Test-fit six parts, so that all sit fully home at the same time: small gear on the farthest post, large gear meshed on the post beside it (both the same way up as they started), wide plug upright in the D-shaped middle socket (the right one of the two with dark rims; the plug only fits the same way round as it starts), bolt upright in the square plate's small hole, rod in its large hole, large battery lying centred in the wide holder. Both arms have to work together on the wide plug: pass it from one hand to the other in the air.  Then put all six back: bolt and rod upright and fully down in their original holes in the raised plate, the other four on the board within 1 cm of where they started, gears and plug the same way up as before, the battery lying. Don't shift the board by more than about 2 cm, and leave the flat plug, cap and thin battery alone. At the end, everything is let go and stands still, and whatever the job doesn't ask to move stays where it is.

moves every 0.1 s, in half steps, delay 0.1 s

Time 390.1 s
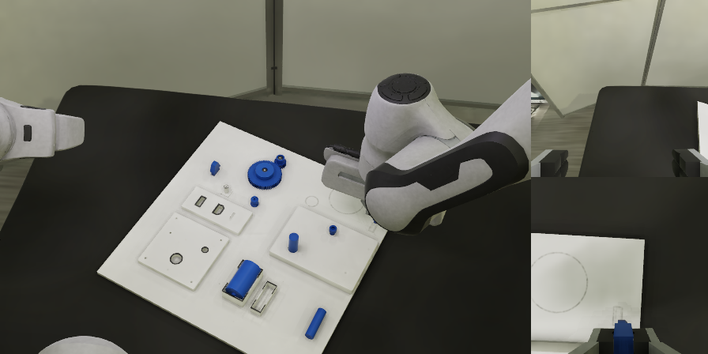C553 R549730404502600499590498455011e593600332 L411690420508571570599499490076e402597302

R492532503505502506490
R492532505505502506490
R492532505505504506490
R493528507505504506490
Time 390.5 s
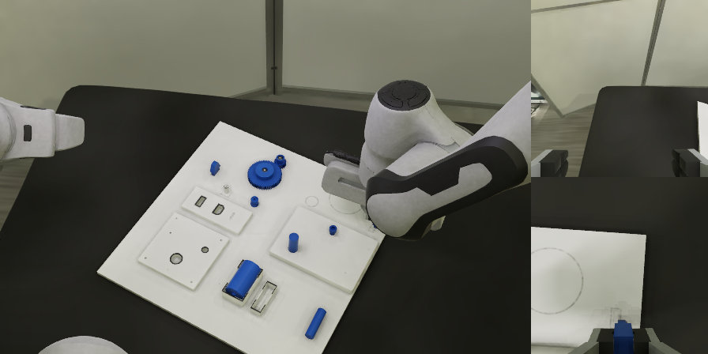C553 R549733403502600498590498456011e593602333 L411690420508571570599499490076e402597302

R491524507505504506490
R491520509505504506490
R491518509505506506490
R491516509504506504490
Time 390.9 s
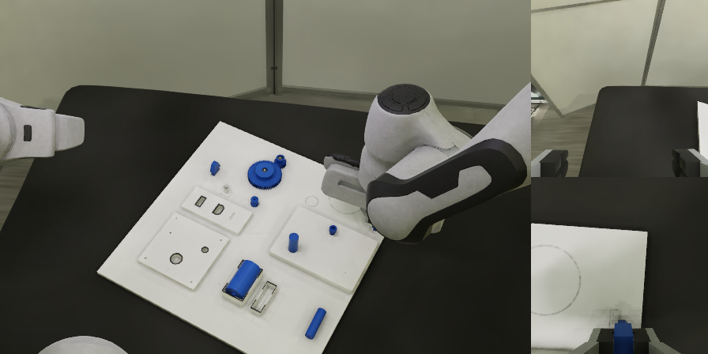C553 R549734403501600498590498457011e593602333 L411690420508571570599499490076e402597302

R493516509504506504490
R493516507502504504490
R494512505
R498506502
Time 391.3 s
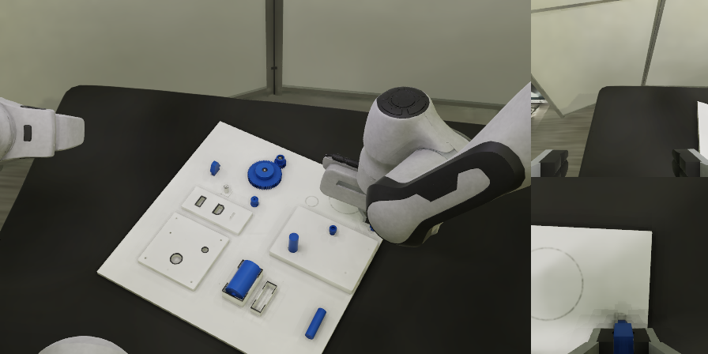C553 R548735404500600500589500455011e593603334 L411690420508571570599499490076e402597302

hold
hold
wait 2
R502498500500500500514
R502498500500500500513
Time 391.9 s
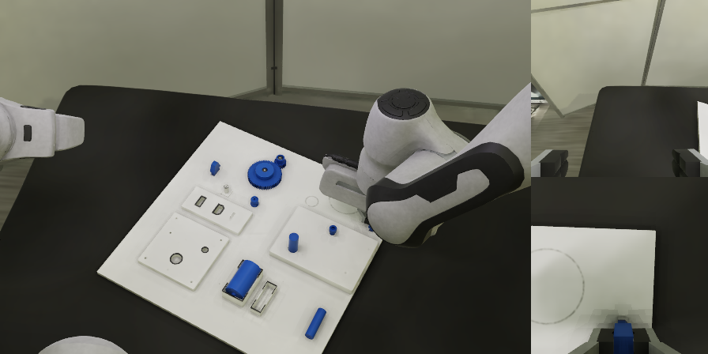C553 R548736404499600500589501454011e593604335 L411690420508571570599499490076e402597302

R502498500500500500513
hold
hold
hold
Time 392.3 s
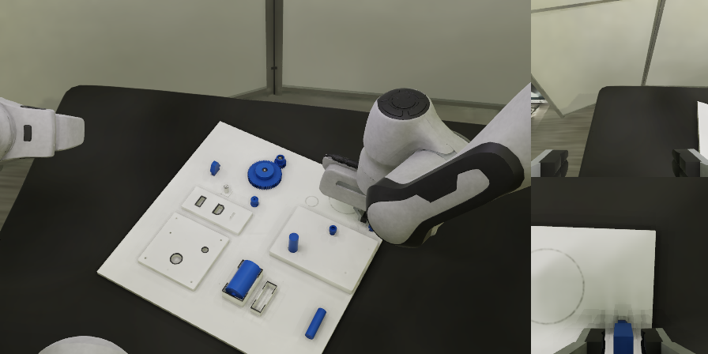C553 R548736404499600500589501454025e593604335 L411690420508571570599499490076e402597302

hold
R500478498
R500458498
R489438505
R477422511
R456438517496500498509
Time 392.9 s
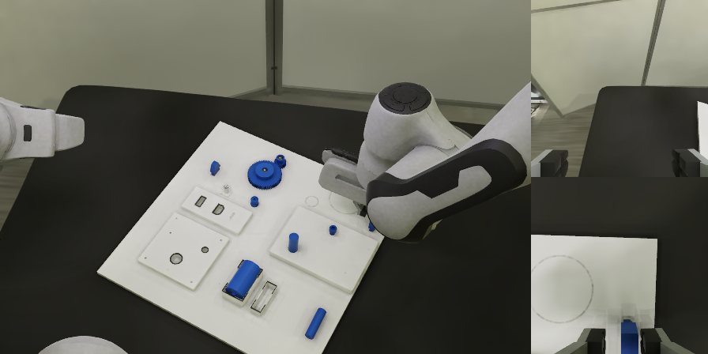C553 R547732406498600502589502454024e593603334 L411690420508571570599499490076e402597302

R437456527496500496509
R423478534494500497506
R436492525492500497500
R431500530492502499507
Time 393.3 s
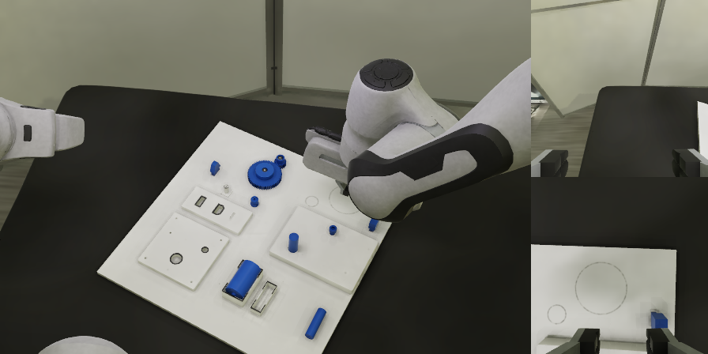C553 R539725411499600504589502454032e590602333 L411690420508571570599499490076e402597302

R427506536492504499507
R418508545492506501505
R433508535492504499500
R430510538492504499508
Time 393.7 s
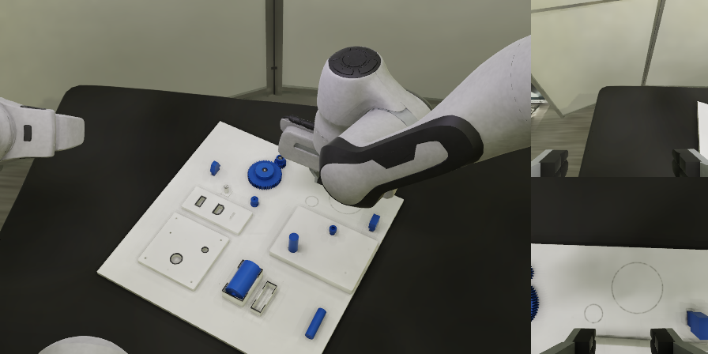C553 R529725416499600504589502454038e586605337 L411690420508571570599499490076e402597302

R426510540492504499508
R417508547492506499506
R432506538492504499500
R428506538492504499508
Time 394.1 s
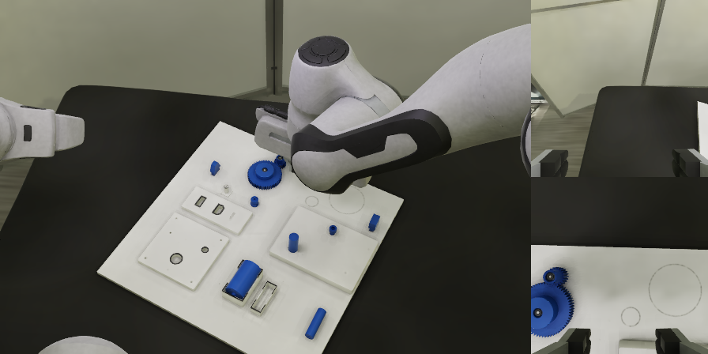C553 R520725422500600504588502453046e581611341 L411690420508571570599499490076e402597302

R426506542492504499508
R420506545492506499506
R432506538492504501500
R441522531492504501500
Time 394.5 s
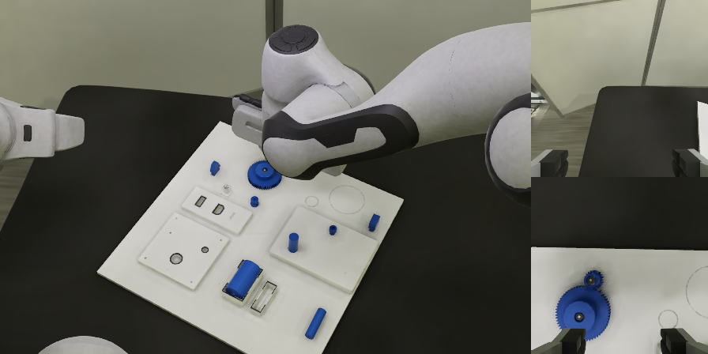C553 R510725428500600504588502452053e575617344 L411690420508571570599499490076e402597302

R454532523492504501500
R464538518490504501500
R467536514492504499500
R473524509492502499500
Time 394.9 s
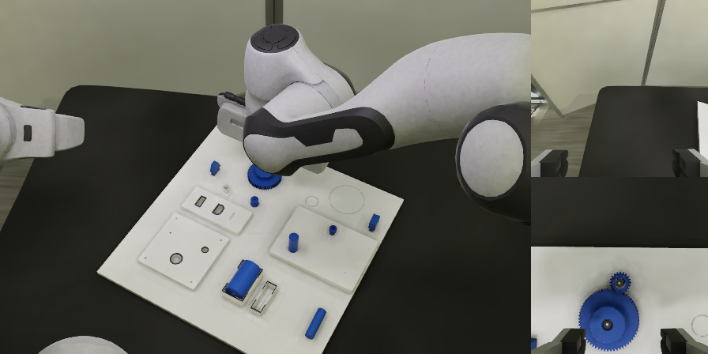C553 R504729432500600503588502452053e571624347 L411690420508571570599499490076e402597302

R480520504492502499500
R484516502494502499500
R488516499494502499500
R490516497494500499500
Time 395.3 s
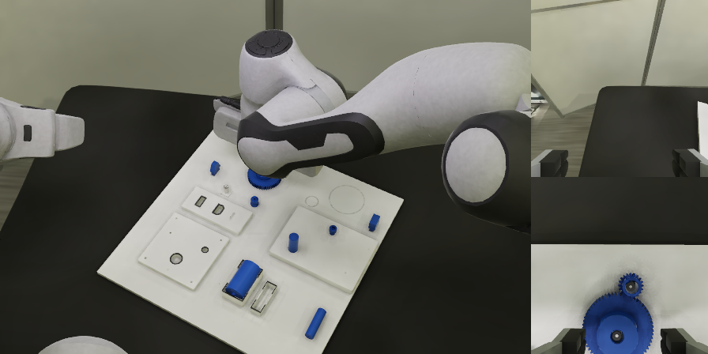C553 R503733433500600502587501451053e569628348 L411690420508571570599499490076e402597302

R490518497
R490518497
R490512499
R490506499
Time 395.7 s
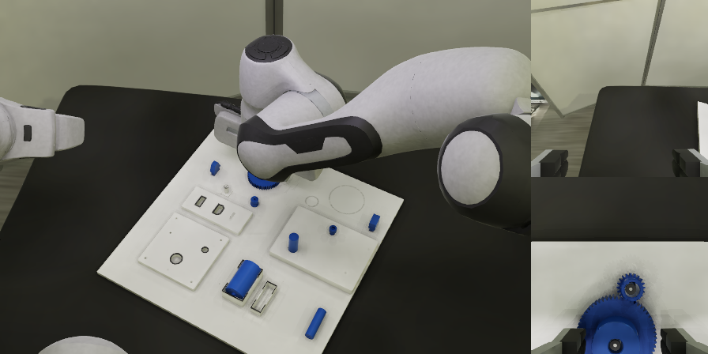C553 R503735432500600501587501451053e569630349 L411690420508571570599499490076e402597302

R488502499
R488498499
R490498499
R490498497
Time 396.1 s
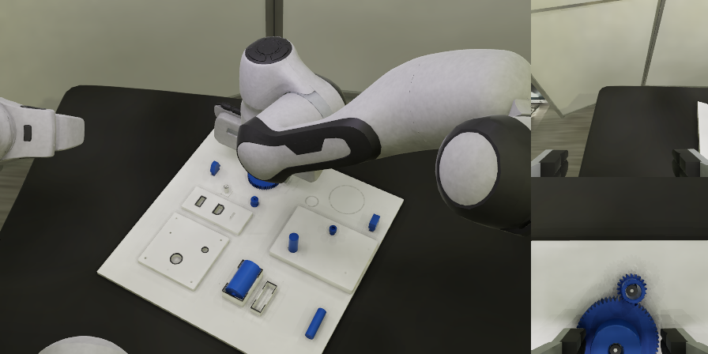C553 R503736433500600501587501451053e568630349 L411690420508571570599499490076e402597302

R492498497
R494500497
hold
hold
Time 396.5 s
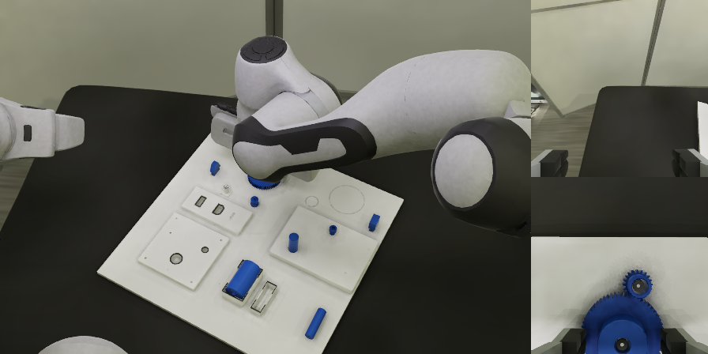C553 R501736432501600501587500451053e567631349 L411690420508571570599499490076e402597302

hold
hold
hold
hold
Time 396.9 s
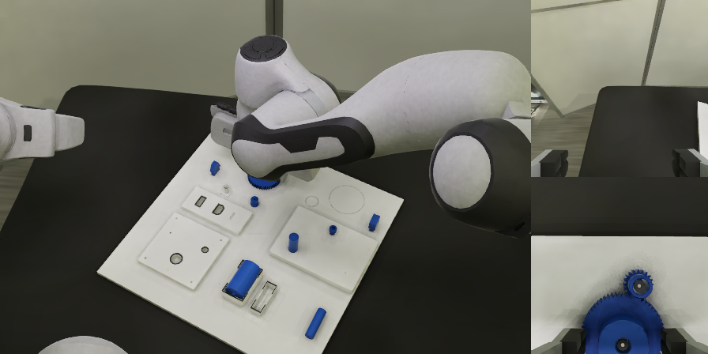C553 R501736432501600500587499451053e567631349 L411690420508571570599499490076e402597302

hold
R500498500500500502462
R500498500500500502462
R500498500500500502475
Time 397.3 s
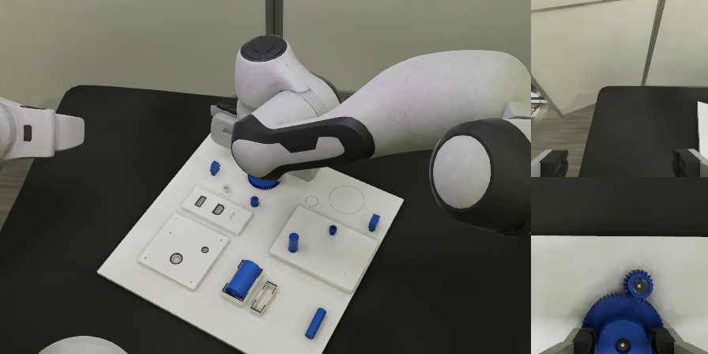C553 R501736432500600500587499451036e567631349 L411690420508571570599499490076e402597302

R500498500500500500483
R502498500500500500483
R500498500500500500483
R500488500
R502476500
R502464498
R502456496
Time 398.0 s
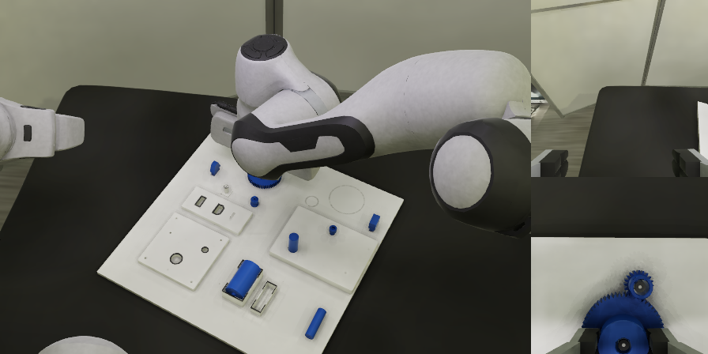C553 R501736433500600500587500451032e567631349 L411690420508571570599499490076e402597302

R502448496
R504444496
R508440495
R511436493
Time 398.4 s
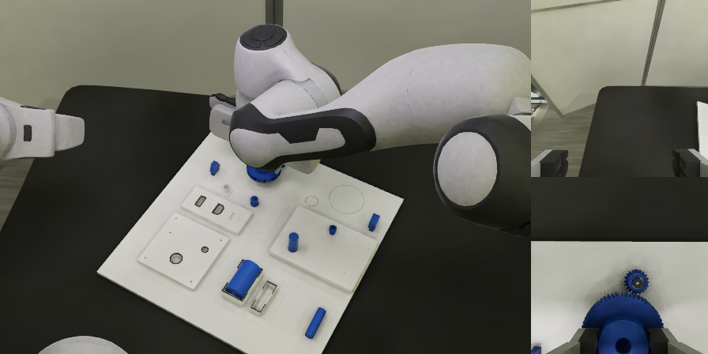C553 R501731433500600500587500451032e568629348 L411690420508571570599499490076e402597302

R542450477
R568464462
R576478458
R587486450
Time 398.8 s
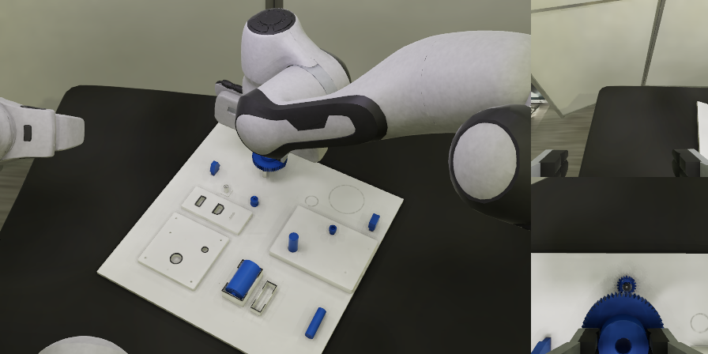C553 R505725433500600500587500451032e571624347 L411690420508571570599499490076e402597302

R589490448
R591490446
R594490443
R596488441
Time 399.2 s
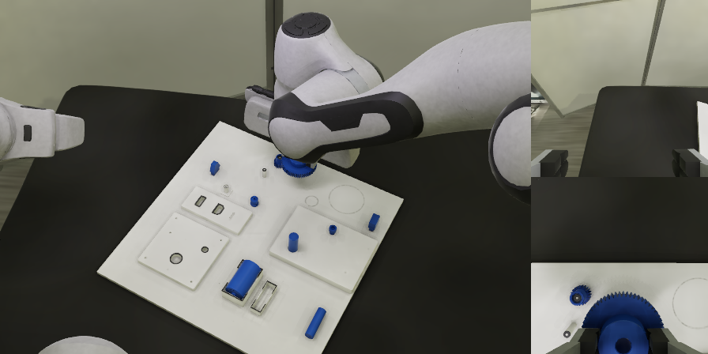C553 R518724430501600498587499451032e578617344 L411690420508571570599499490076e402597302

R596488441
R587504444
R573518448
R556526456
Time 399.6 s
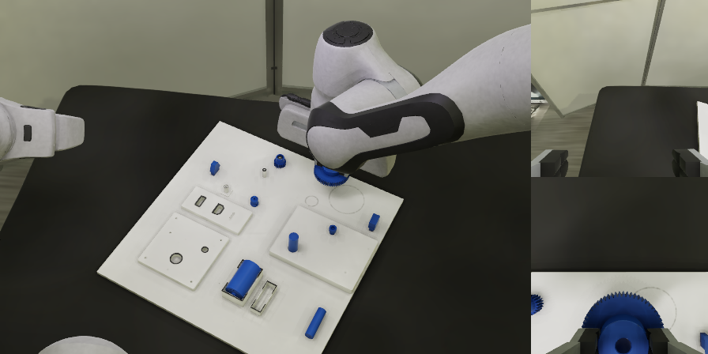C553 R532725425500600498587499451032e586611341 L411690420508571570599499490076e402597302

R535534466
R520534476506498497490
R510530483506498497490
R503528490506498497490
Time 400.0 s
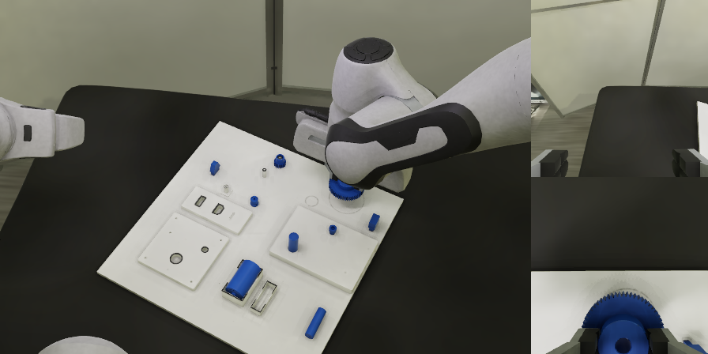C553 R537730421500600497587499450032e588611340 L411690420508571570599499490076e402597302

R501526494506498497490
R500526496506498497490
R500528496506498499490
R498524498508500499490
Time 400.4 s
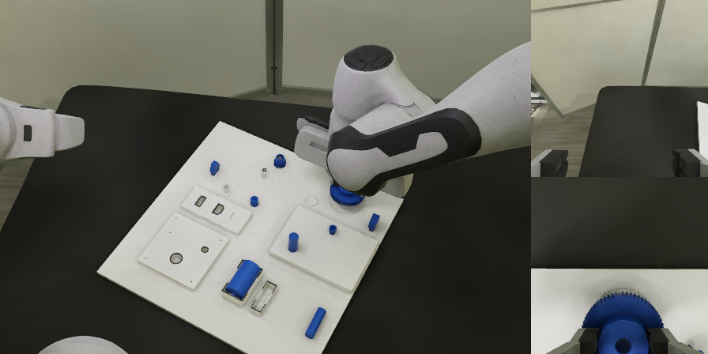C553 R538732420500600497587498451032e588612341 L411690420508571570599499490076e402597302

R498524498508500499490
R500524498506500497490
R500520498506500497490
R498516500506500497490
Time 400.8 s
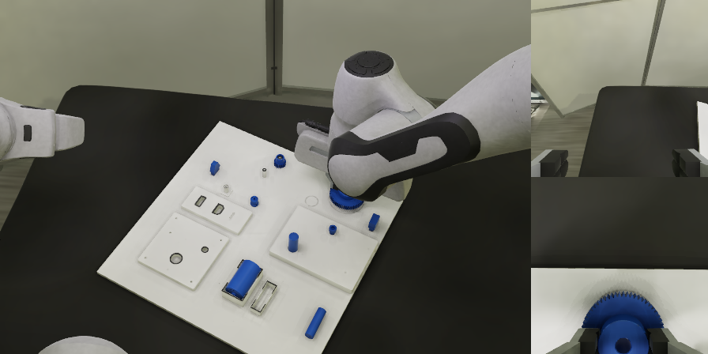C553 R538734420500600497587499452032e588613342 L411690420508571570599499490076e402597302

R498512502506502497490
R498510502508502497490
R498508502508502497490
R498508502508502497490
